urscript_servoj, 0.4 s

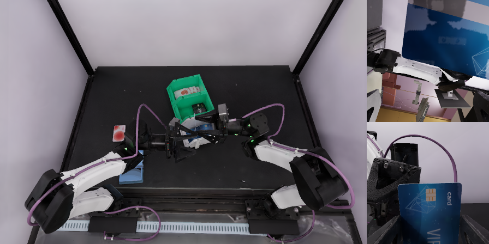R joints 28 81 32 67 -62 16, 223 -18 292, -2 99 14, 100 2 -1, 53. L joints -39 65 28 34 52 -102, 161 2 274, -2 -100 -1, 24 -2 97, 86. Camera -170 11 970, 51 3 -86, 2 -100 -2
servoj([0.4893, 1.4177, 0.5508, 1.1761, -1.0788, 0.2822]) # right
rq_move(100) # right
servoj([-0.6746, 1.1266, 0.4963, 0.5980, 0.9051, -1.7863]) # left
rq_move(1) # left

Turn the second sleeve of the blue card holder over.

rq_move(104) # right
servoj([-0.6793, 1.1244, 0.5075, 0.6667, 0.8796, -1.7826]) # left
